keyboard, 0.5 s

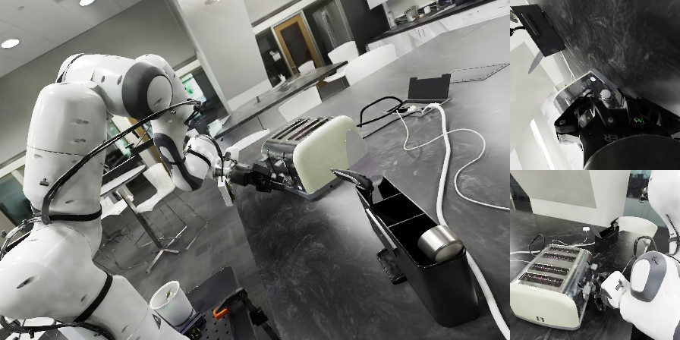R -91 346 827, 77 53 -35, -26 77 58, 48. Camera 407, -16 30 94, 88 47 0

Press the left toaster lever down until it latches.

> a36 r61 w41 i14 e6 j15 x40
